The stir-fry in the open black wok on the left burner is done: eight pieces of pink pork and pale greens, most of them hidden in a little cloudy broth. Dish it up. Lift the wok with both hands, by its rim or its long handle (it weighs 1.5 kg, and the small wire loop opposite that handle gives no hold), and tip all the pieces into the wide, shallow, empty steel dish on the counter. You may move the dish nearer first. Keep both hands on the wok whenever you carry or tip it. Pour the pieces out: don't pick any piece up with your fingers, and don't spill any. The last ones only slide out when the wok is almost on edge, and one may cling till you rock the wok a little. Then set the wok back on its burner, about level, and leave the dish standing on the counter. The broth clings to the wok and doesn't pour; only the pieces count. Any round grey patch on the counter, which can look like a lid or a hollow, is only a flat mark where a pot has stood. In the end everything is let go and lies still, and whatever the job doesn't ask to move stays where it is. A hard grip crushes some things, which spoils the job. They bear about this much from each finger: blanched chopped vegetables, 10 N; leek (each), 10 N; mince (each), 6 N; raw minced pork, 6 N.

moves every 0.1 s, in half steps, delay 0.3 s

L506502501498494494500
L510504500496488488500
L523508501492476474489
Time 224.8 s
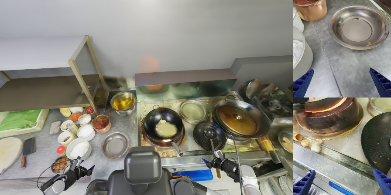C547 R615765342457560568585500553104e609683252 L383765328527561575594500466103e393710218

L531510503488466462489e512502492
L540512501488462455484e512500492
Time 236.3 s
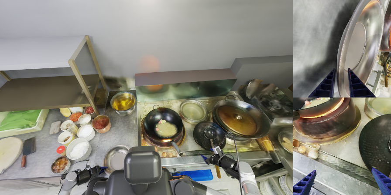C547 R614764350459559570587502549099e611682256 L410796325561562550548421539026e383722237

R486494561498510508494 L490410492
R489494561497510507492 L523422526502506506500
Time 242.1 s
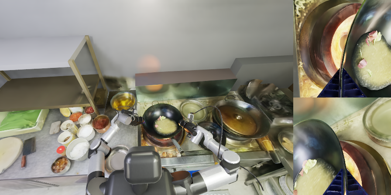C547 R572752417481551584591541495005e609685304 L490761414554575539579439506004e417712333

R376486511518476502495 L390494443520476501497e396530399
R376484511517476503495 L391494442520476501497e411526393
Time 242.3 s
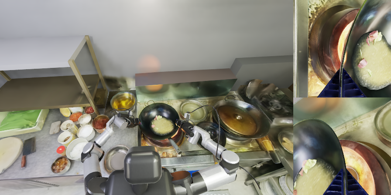C547 R562751418475547584591541503005e609688305 L480759409551573545579439510004e405714327

R375484509517476503495 L396494441519478499497
R376482511518476502495 L398494441517478500498
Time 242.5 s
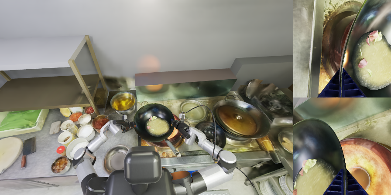C547 R550751418467543584590541514005e607694307 L469760402545571554579440513004e393717318

R373482510518476502495 L400496443518478502497
R370480510518476502495 L400496443520478501498e458502373
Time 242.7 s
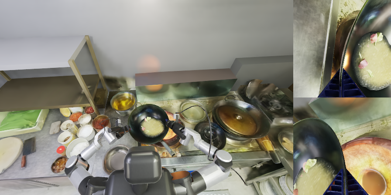C547 R536751418459538583588541524005e605700311 L457760396540568562577439517003e384719307

R368480506517476503495 L401500442517478500498e474508367
R368478506517478503495 L403502441517476500498
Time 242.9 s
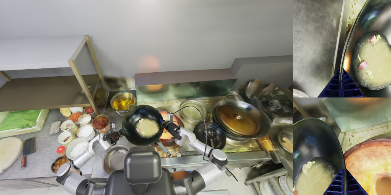C547 R523751418452533581585540534005e601706314 L446761390534565569576438521003e377719295

R365476506518476502495 L404500442517476500498
R363478505518476502495 L404504442517476500498
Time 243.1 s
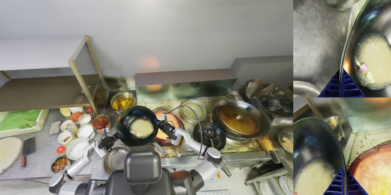C547 R509750418444529578581538544005e596712319 L435762384527561575575438524003e373719281

R361476504518476502495 L406504446517476500498
R359474500517476503495 L405504447517476500498
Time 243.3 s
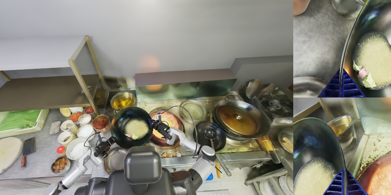C547 R495749418438524574577536553005e589716323 L424763378519556580573437527003e372719268

R358472499517476503495 L406504449518478502498e562520386
R357472497517476503495 L406506449518478502498e571522399
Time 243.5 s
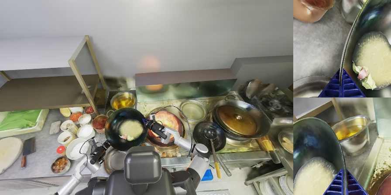C547 R481749418431520570572533562005e582719328 L414764372512552585570435530003e374719255

R371472497517478503495 L416504456517478500497
R384472498515480504495 L426500464516480501497
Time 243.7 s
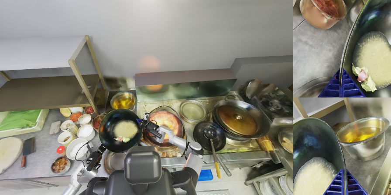C547 R467748417425516564566530569005e573720333 L404766366504547588568434532003e379721243

R420476500511488502495 L450498477511488502497
R451480503507492500495 L469496487507494503498
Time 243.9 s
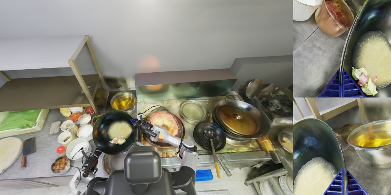C547 R452747416420512558559526576005e563721336 L394767361496542591565432534003e386723233

R480482506 L489490498
R495484506 L499488503
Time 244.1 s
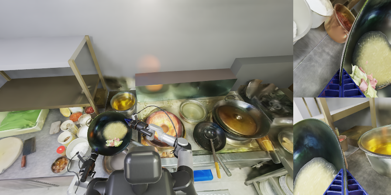C547 R442746415416509553554523581005e554720339 L387768357490539592563431536003e391724228

R500484507 L503488505
R500484507 L503488505
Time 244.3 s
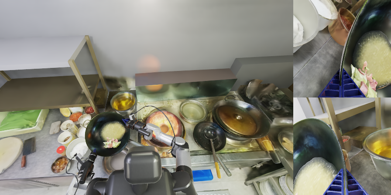C547 R438745414415509551552521583005e551720339 L384769356488538592562431537003e392724227

R500484507 L503488505
R500484507 L503488505
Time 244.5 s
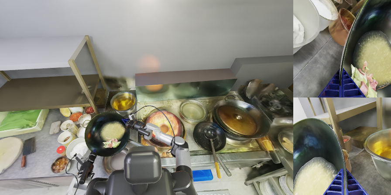C547 R437745414414509551551521583005e550719340 L384769355488538592562431537003e393724227

R502488506 L503490505
R502488506 L503492505
R502488506 L503492505
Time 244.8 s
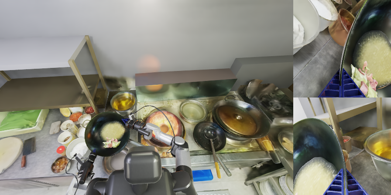C547 R437745415414509551551521583005e550719340 L384769355488537592562431537003e393724226

R504484502503502505495 L505490504507502503498
R504478499506502505495 L504490502509502503498
R508472487514502510495 L504492499516500506497
R513462476522500511495 L505492497524500510497
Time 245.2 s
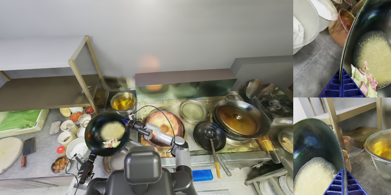C547 R437744415414508551551521583005e550720340 L384768356488537592563431536003e393724226

R520454469527500515495 L507490495528500512497
R521448464530500518495 L508488497531500513497
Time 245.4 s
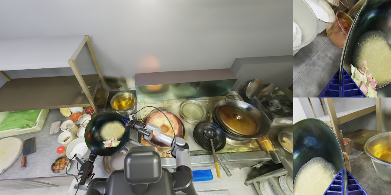C547 R438742414414504551551519584005e551722338 L384767356487532594564431533003e396726225

R521450464527500518495 L507488495531500513497
R518452463526500516495 L507486495530500511497
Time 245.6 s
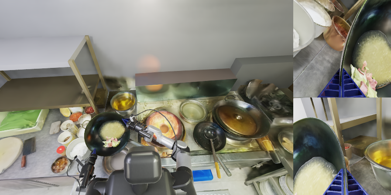C547 R439739411414497551551513585005e553728334 L385766355486523596567431526004e402730224

R517452464525500515495 L505484497527500511497
R515454465523500516495 L505484497524500510497
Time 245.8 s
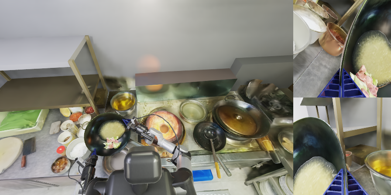C547 R442735407415487550550506586005e555734329 L385765355485512598571432519004e408734223

R513456466522500514495 L502482496521500510497
R515456465521500512495 L502480496520500508497e508514512
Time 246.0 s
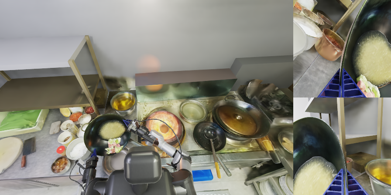C547 R443731404415478549550500587005e555739325 L386764354485501599574434512004e413738224

R515456463521500512495 L505480494520502508497e504512512
R515460463521500512495 L506484491520502508497
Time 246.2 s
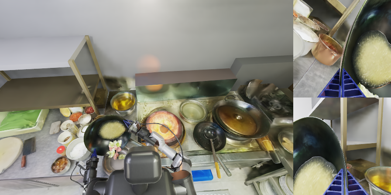C547 R445728400417471547550495586005e555742321 L386762353485492599577436507004e416740225

R516464460519498514495 L506486491520500508497
R516462460519498514495 L508484490521500510497
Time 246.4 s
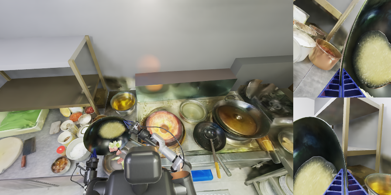C547 R447725397418465545551490586005e555745318 L386760353485485598579438502004e417742227

R516464457521498512495 L506484488520500508497
R515464455521498512495 L506482488520500508497e487506514
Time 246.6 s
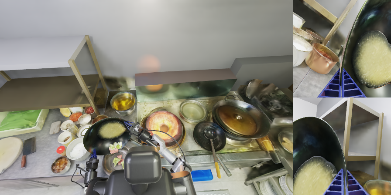C547 R448723394419460543551487585005e555747315 L387759352486479597580440499004e418743228

R515470458518500512495 L505486489517500507497e482504513
R513472462515500511495 L508488490515502507497
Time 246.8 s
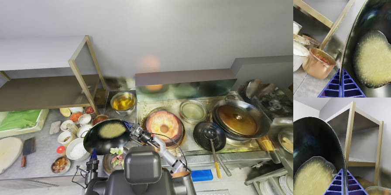C547 R450720390420453539551481584005e554749312 L388757351487470595582444494004e420745230

R511478473510498508495e505502494 L507494493511502505497
R506480481507498507495e508498502 L505494497507502503497
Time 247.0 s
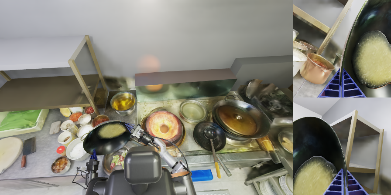C547 R452718386422448535552477582005e554750309 L388755349488463592584447490003e419745231

R501484487503498505495 L503498498
R498486490
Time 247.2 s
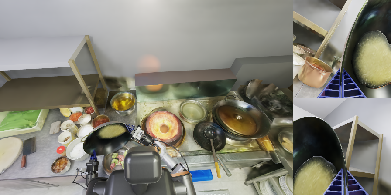C547 R453717383423445533553475581005e554751307 L388754348489459590585449488003e418746232

R497486492
R497484492
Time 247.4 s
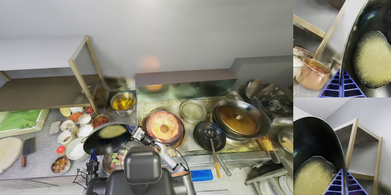C547 R454716382424444532553474581005e555751307 L389754348490457590586450486004e418746233

R499486491
R499486491
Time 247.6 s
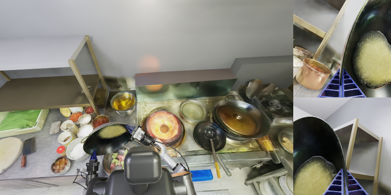C547 R454716382424444532553474581005e555751307 L389754348490457590586450486004e418746233

R498488494
R499490496
R499492496
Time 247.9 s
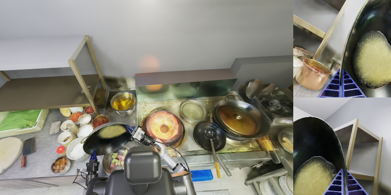C547 R454716382424444532553474581005e555751307 L389754348490457590586450486004e418746233

R499494498
hold
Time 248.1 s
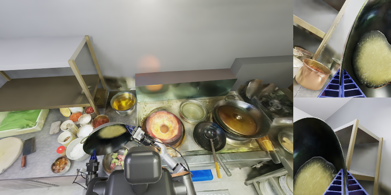C547 R454715381424443532553474581005e555751307 L389754348490457590586450486004e418746233

hold
hold
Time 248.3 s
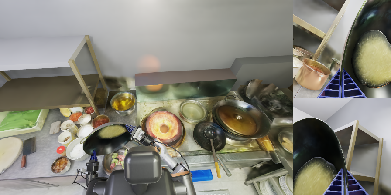C547 R454715381424443531553474581005e555751307 L389754348490457590586450486004e418746233

hold
R495506511496500498495 L498504504496500498497
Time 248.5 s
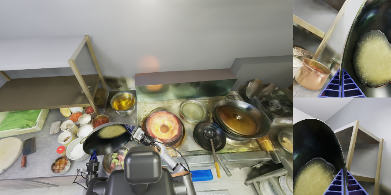C547 R454714381424443531553474581005e555751307 L389754348490457590586450486004e418746233

R492510520491500494495 L497508507492500496497
R481522543478500489495 L494514512479500490497
R473530563468500486495 L491518518468500486497
